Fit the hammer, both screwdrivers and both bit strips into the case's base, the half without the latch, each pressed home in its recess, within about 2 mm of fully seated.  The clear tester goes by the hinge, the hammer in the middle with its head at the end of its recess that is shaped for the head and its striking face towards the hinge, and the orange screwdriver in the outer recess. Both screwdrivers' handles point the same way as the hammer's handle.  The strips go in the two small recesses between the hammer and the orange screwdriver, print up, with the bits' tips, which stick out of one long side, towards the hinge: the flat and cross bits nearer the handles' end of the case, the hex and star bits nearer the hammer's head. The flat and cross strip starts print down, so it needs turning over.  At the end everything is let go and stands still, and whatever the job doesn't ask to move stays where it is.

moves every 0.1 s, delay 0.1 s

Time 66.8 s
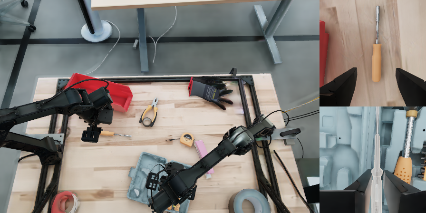C564 R508754285486597520596518479011 L440729340519598502486505401047

R504499493500506503490
R503500496500504502490
R502501498500503501490
hold
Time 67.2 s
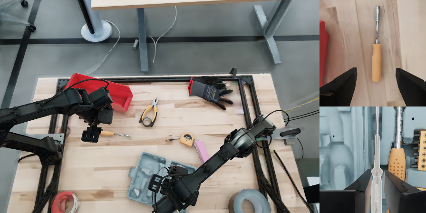C564 R510754282484597521594521472011 L440729340519598502486505401047

hold
hold
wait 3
R497505499
R494511498501499500490
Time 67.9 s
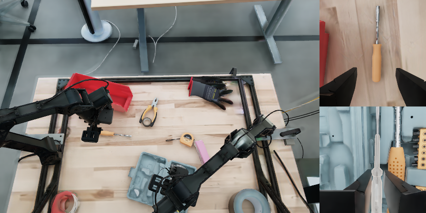C564 R510754282484596521593522471011 L440729340519598502486505401047

R495512498
R498509499
R499508500
R499508500501500499490
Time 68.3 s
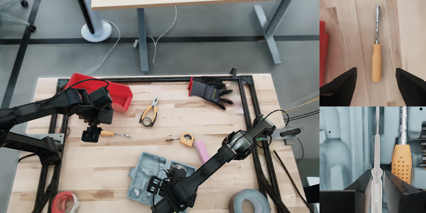C564 R508758282484596522594522472011 L440729340519598502486505401047

R500508500
R500508501500500499490
R502511501500500498490
R503512501
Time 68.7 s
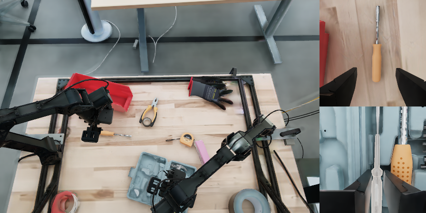C564 R508760281485596522594521473011 L440729340519598502486505401047

R503512501501500498490
R504514502502500497490
R504516502502501496490
R505517502502500496490
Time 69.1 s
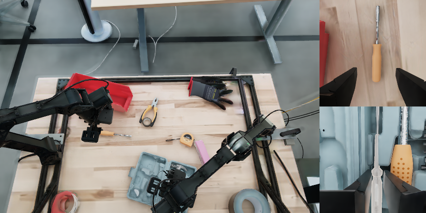C564 R508761282485596523594521473011 L440729340519598502486505401047

R503509502501500498490
R501501501500500500490
R499496501499500501490
R498494501499500502490
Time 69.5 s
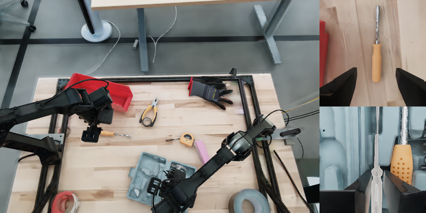C564 R508761282484596523594522473011 L440729340519598502486505401047

R499498500
hold
hold
hold
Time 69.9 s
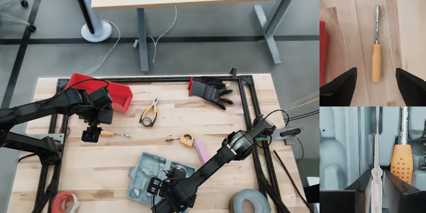C564 R508761281484596522594522473011 L440729340519598502486505401047

hold
hold
R500500500500500500514
R500500500500500500505
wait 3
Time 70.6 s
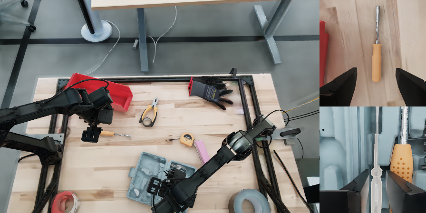C564 R508761281484596522594522473016 L440729340519598502486505401047

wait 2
R501493500
R502486499
R500485499495500498500
R500488500491500496500
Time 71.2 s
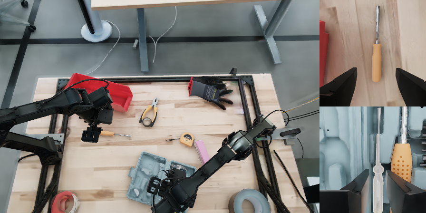C564 R508758281484596521594522472016 L440729340519598502486505401047

R499492500487499494500
R500493500486499493500
R500492501486499493500
R499492501486499494500
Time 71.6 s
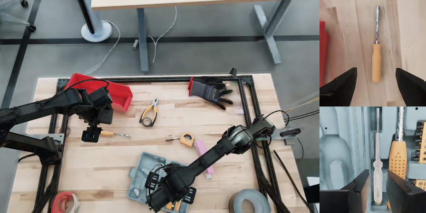C564 R508754281493600504595508470016 L440729340519598502486505401047

R500494500492499497521
R500495500497499499521
R500497499500500500514
hold
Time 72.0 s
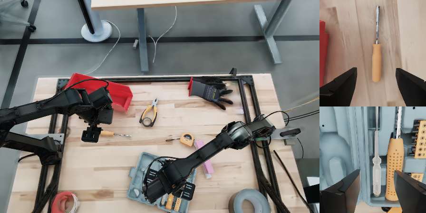C564 R508752281497600495596502471035 L440729340519598502486505401047

hold
hold
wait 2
L502507500501500501500
L507524502503500503500
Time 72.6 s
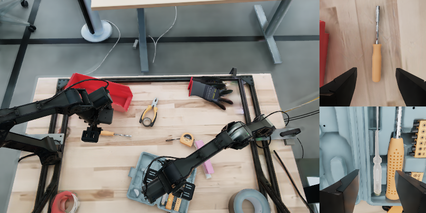C564 R508752281497600495595501470037 L440729339519598502486505401047

L510543503505500505500
L508553502506499506500
L505550499506500506500
L502534499505500504500
